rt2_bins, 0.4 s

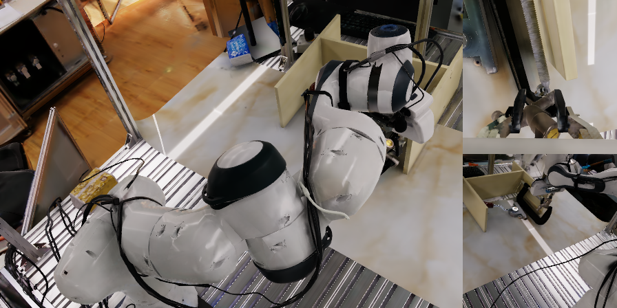R 606 -241 129, -3 -9 -100, -17 -98 9, 37. Camera -80 -531 992, 40 54 -74, 63 -75 -20

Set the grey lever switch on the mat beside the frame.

0 128 134 127 125 129 129 150
